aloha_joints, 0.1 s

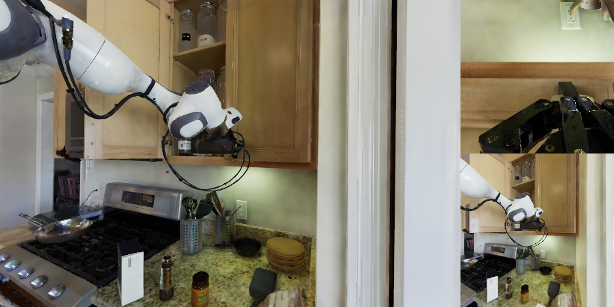R joints -1 6 -11 -106 44 163 -49, 751 -150 525, 82 2 -57, -3 100 0, 2. Camera 44 -480 530, 90 44 0, 44 -90 1
[-0.012, 0.113, -0.187, -1.847, 0.766, 2.844, -0.848, 0.02]

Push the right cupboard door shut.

[-0.009, 0.128, -0.186, -1.833, 0.756, 2.838, -0.836, 0.03]
